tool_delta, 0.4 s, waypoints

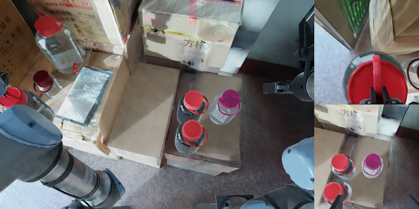R 372 559 322, 0 88 47, 100 -1 1, 87. L -693 784 439, -24 97 8, 32 0 95, 13. Camera 1832, -2 90 43, 100 2 0

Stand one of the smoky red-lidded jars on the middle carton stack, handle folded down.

L466480409498501507487
